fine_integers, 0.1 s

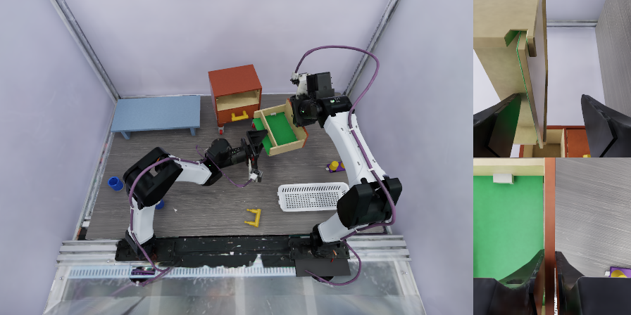R 385 -231 248, 64 18 -75, 28 -96 1, 8. L 350 -121 185, 30 -95 1, 1 0 -100, 63. Camera -164 -24 929, 51 0 -86, -1 -100 -1
38475,-23099,24792,-28246,-3994,-10727,795,35046,-12117,18514,-3094,20479,-20569,6291

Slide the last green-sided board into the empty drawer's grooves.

38450,-23255,24615,-28293,-4169,-10634,0,34506,-9725,19253,-2731,20219,-20564,6373
